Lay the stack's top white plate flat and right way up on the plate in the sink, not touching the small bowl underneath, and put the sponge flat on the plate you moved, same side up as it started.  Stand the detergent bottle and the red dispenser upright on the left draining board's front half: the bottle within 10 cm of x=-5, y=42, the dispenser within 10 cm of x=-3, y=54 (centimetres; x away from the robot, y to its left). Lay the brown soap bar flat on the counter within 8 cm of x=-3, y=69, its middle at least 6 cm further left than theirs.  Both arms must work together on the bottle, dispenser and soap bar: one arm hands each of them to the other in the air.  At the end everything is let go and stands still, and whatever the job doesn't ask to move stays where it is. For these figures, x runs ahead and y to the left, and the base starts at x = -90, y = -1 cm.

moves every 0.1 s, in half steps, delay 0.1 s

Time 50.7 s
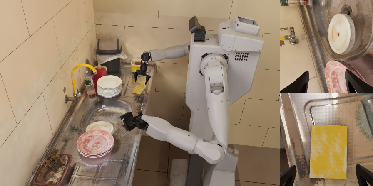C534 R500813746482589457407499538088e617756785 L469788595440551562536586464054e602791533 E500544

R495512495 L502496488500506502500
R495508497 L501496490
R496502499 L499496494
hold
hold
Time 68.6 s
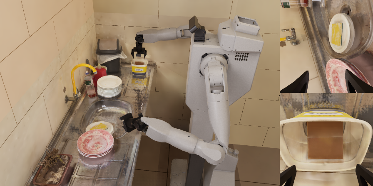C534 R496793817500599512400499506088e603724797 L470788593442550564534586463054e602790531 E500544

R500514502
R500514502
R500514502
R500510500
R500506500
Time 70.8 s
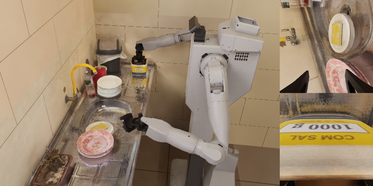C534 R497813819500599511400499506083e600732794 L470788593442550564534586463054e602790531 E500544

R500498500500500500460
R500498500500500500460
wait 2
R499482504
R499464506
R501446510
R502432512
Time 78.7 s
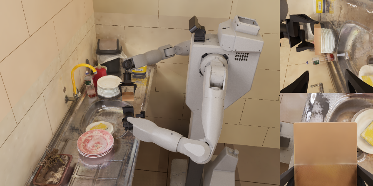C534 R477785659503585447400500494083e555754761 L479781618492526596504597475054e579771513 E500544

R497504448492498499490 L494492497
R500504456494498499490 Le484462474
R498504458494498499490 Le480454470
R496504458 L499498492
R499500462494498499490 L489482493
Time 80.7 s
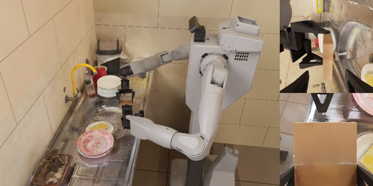C534 R475787639504579439400500492083e549761747 L478780618492526596502597474054e569755503 E500544

hold
hold
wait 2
L498504516
L496510531
L494512545
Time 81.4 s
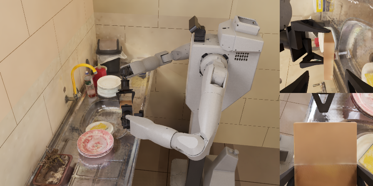C534 R475787639504579439400499492083e549761747 L477780619491526596502597474054e569755503 E500544

L497512551e473514522
L496510547e470504518
L491502538
L484494528
L494500531
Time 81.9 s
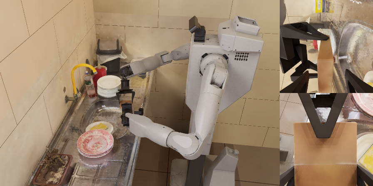C534 R475787639504579439400499492083e549761747 L476784630492526596503597474054e564758508 E500544

L499500520500502500460
L501502510500502500460e490492501
L500502502500500500460e494488497
L495494497500500502480
R498496502 L498494498500500500482
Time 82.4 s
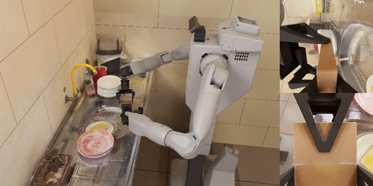C534 R475787639505579439400500492083e549761747 L476785633493526596502597474018e562760510 E500544

L498496498500500500482
L498496498500500500482
L498496500
L498496500
L498496500
hold
R500498500500500500514
R500500500500500500507
R500500500500500500507
L502496500
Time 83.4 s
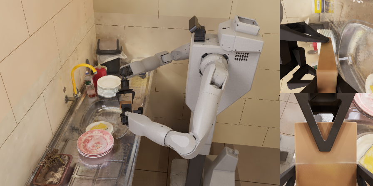C534 R475787639505579439400500492087e549761747 L476785633493527596503596473018e562759510 E500544

L502494502
L502496502
L502496502
R500480514 L502496502
R498462527
R496452545500504500500 L503492479
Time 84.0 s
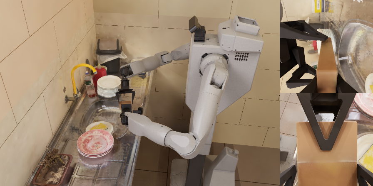C534 R475786640505579439400500492088e550760748 L476785633493526596503596474018e562759509 E500544

R492450556500510502500 L502490455
R491462564500520502500 L501488433498494500490e518440453
R493478568500526500500 L502492427498490498490e523432448
R495492569500532500500 L500498425496488499490
R500506571500536500500 L496502428498484498490
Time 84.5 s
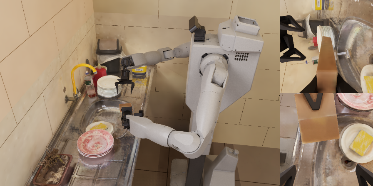C534 R471774654493578438400497507088e555758757 L476783621488526596504596474018e566750502 E500544

R501510568500536500500 L498508430498482498490
R503510566498536498500 L505514431497482496490
R501508566498536498500 L504516429495482497490
R499504567498536500500e554508529 L500512427498480498490
R501508564498534498500e544462558 L500510429498480498490
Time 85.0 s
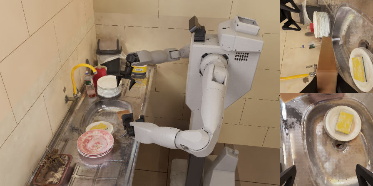C534 R469775671472577443408496540088e568761765 L475785604473527592509596474018e574738493 E500544

R500504571500534498500 L500510429497480496490
R495496581502538502500 L502512429495482497490
R486482589503540506500 L500512429495482497490
R489486580501536504500e535452546 L500512429495482497490
R496496571500534500500e533466534 L500512429498482498490
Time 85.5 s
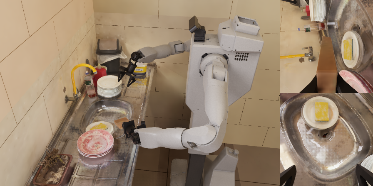C534 R467776688453576454426495567088e578752778 L474787587458529586515596475018e580726487 E500544

R495496567500534500500 L502512429498480498490
R493494566498536502500 L502514429495480497490
R495506563498536500500 L502514427495482497490
R498516559497532496500e524486515 L503512431497482496490
R494514559498532498500e517476518 L500514429497480496490
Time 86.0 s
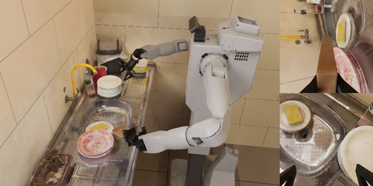C534 R464774705439574470452495587089e585750782 L474790571445531578520595477018e583714484 E500544

R481498569500534502500 L500514427495480497490
R470486573501536504500 L500512425495480497490
R476500562498534500500e501486508 L498512426495482497490
R478516558496532501500e497480508 L496510426496482499490
R475512556498530500500 L496512426498480498490
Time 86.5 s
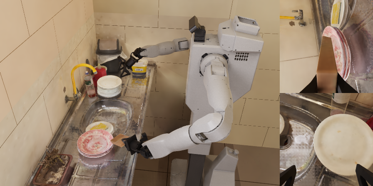C534 R460776720433573489479496598089e587748784 L474792555433533567526594479018e585705483 E500544

R461490568501534504500 L496512428498482498490
R460492562498532502500 L494512428496482499490
R462506546496528503500e475494493 L490512427496482499490
R460508546496528503500e473490494 L490512429497482496490
R457500552498528502500 L488512429498482498490
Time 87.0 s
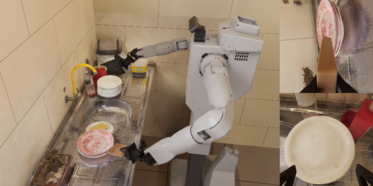C534 R452778736431572507507497600089e584748783 L472795538424535555530594482018e586700482 E500544

R449490555499530504500 L488510429498484498490
R452496549498528502500 L486514429498484498490
R455506543496526501500 L484514428496484499490
R455506543496526503500e461498479 L484514430498484498490
R454504547498528502500e459496479 L482514432498484498490
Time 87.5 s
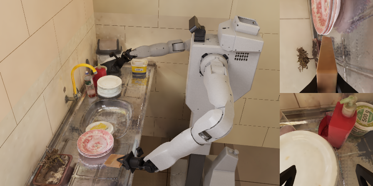C534 R441779749434571524531498595089e577750778 L468798521417537543534593485018e586700482 E500544

R450500549498526502500 L481516434498486498490
R451510543498522502500 L481516436498486498490
R452520535498516502500 L479516436500486498490
R454528533498512500500 L479514436500486498490
R459530526498508500500 L477514435498486498490
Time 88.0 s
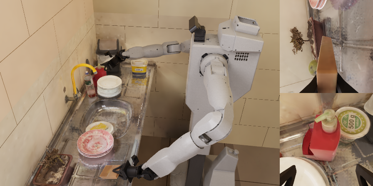C534 R429784763439570536550499587089e568751772 L463802503413538530537592489018e586704482 E500544

R462528519 L477512437498486498490
R478518505 L475510437500486498490
R492504499 L475510439500486500490
R497494496 L483506462500490500490
R498494498 L489516475500494500490
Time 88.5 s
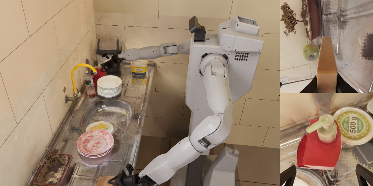C534 R425789765440571537552500586089e563752769 L458806490410540520539592492018e585709483 E500544

R498494498 L491522479500496500490
R498494500e497484508 L489524475500494500490
R500496498e497484508 L494520483
R498492502 L495514491
R499494504 L495512495
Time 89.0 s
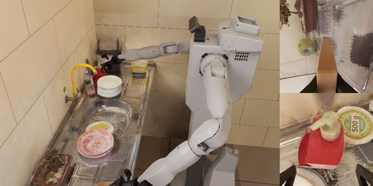C534 R425789764439571537551499586089e563751769 L456811486410540517540592494018e585715484 E500544

L495510495
L495510497
L496512499
L498514498
L498508498
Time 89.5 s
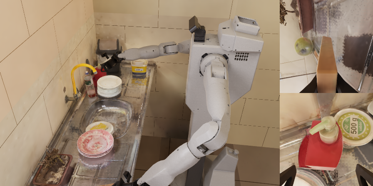C534 R424788765439570537551500586089e563751770 L456815485410540516540592494018e584719484 E500544

Re499486506
Re499488506 L498496498
R499492504 L497494496
R500494502 L497494496
R502500500 L498494498
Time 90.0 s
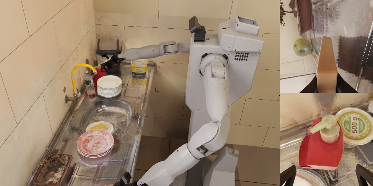C534 R424788764439570536551500586089e563749770 L456816485410540517540592494018e584720485 E500544

L500496498
L500496498
L500496500
hold
hold
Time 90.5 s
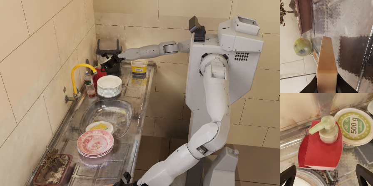C534 R425788765439570537552500586089e562750770 L456816485410540517539592494018e584721485 E500544

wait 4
R490510503500502500500 L500506500
R481522507500506500500 L500514500
R473530510500506500500 L500520500
R470530500500504500500 L501524504
R470528502 L499518506498498484534
R473524508 L497510505494498469534
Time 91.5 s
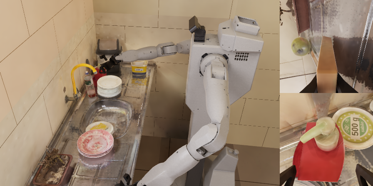C534 R420794768441571539555500584089e559751766 L456819484410541516541591493020e584722485 E500544

R477518509 L496502503493500463529
R481516509 L494492499493500467509
R488506502500500502460 L510500499497500480500
R494500499500500500460 L522500501
R498498498500500500460 L534500497
